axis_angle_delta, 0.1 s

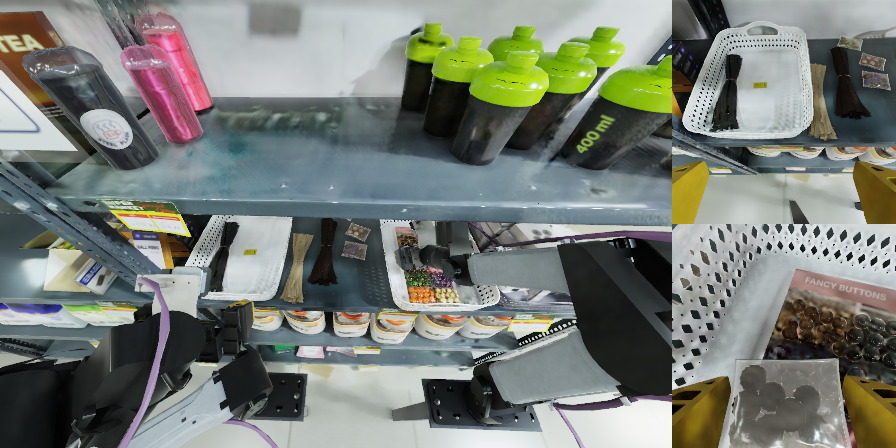R 355 -155 36, 66 23 -72, 33 -95 -1, 73. L 106 272 223, 82 2 -57, 1 -100 -2, 93. Camera -40 55 603, 66 3 -75, 3 -100 -1

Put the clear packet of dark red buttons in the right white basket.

right gripper: 8.4
left position: -0.7 -0.7 1.5; rotation: -0.76 -0.27 -0.59 7.5; gripper: 5.1
